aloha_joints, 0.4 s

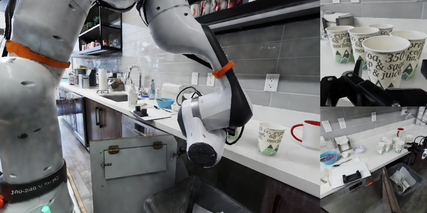R joints -10 23 -18 -138 128 99 20, 612 -107 98, 91 41 -3, 41 -91 -1, 88. Camera 4 -441 297, 63 75 -21, 77 -64 3
[-0.181, 0.395, -0.308, -2.406, 2.238, 1.731, 0.358, 1.00]

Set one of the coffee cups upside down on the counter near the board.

[-0.132, 0.496, -0.246, -2.298, 2.380, 1.796, 0.322, 1.00]
